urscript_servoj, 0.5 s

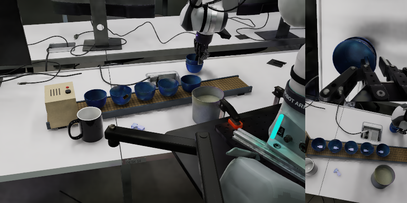R joints -6 67 -5 -79 17 158 -109, 734 -143 75, 22 -1 -98, -97 6 -22, 25. Camera -384 528 667, 79 -30 -54, -36 -93 0
servoj([-0.1099, 1.1754, -0.0881, -1.3741, 0.2967, 2.7538, -1.8949])
rq_move(181)

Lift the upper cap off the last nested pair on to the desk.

servoj([-0.1098, 1.1693, -0.0867, -1.3853, 0.2960, 2.7630, -1.8908])
rq_move(255)
